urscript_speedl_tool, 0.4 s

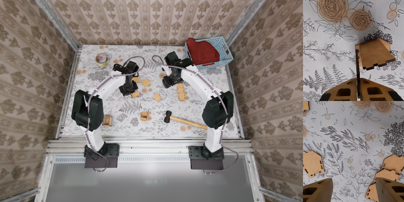R 123 745 381, -9 98 17, 88 0 48, 46. L -130 785 330, -1 100 1, 91 0 42, 2. Camera 850, 1 94 33, 100 -1 0

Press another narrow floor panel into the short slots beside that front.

speedl(in_tool([0.000, 0.000, 0.000, 0.00, 0.00, 0.00]), a=5) # right
rq_move(128) # right
speedl(in_tool([0.004, 0.008, -0.012, 0.00, 0.00, 0.00]), a=5) # left
rq_move(255) # left
